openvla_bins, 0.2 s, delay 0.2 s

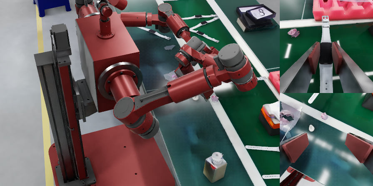R 258 1 1647, 36 43 83, 64 53 -56, 73. L 486 -72 1820, 71 44 54, 13 67 -73, 22. Base. Head 9 41. Camera 1260, 0 -73 -68

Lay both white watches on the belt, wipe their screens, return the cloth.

128 128 128 128 128 128 201 129 133 131 128 127 129 0 128 128 128 128 128
